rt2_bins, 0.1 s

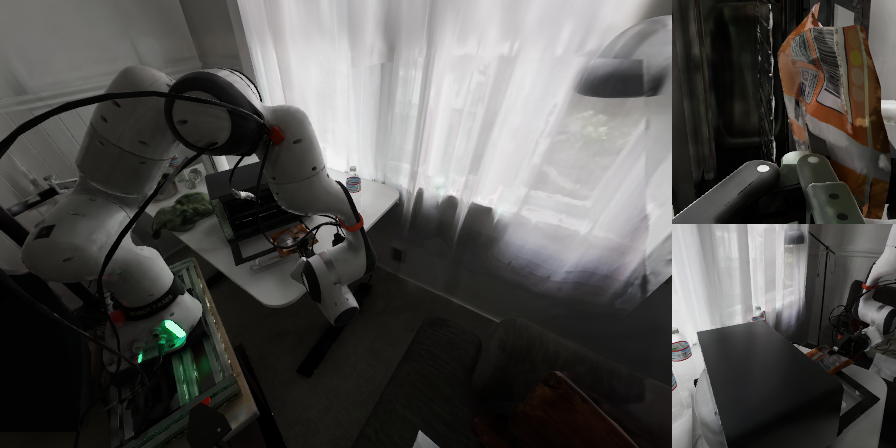R 394 40 70, 15 98 -10, -4 -9 -99, 23. Camera 154 -578 657, 42 66 -62, 81 -58 -7

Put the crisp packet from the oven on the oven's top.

0 128 128 136 133 126 129 187
